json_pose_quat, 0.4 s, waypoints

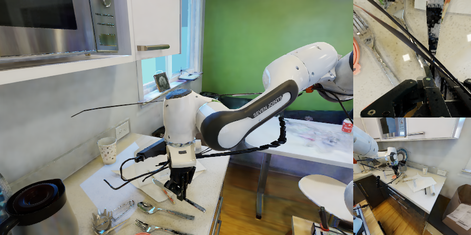R 536 60 88, -1 -4 -100, -25 -97 4, 11. Camera 331 530 556, 40 -84 -36, -91 -42 0
{"arm": {"position": [0.536, 0.060, 0.088], "rotation": [0.020, 0.992, -0.125, -0.002], "gripper": 0.011}}

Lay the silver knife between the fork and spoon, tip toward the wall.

{"arm": {"position": [0.537, 0.096, 0.084], "rotation": [0.000, 0.997, 0.078, 0.001], "gripper": 0.000}}
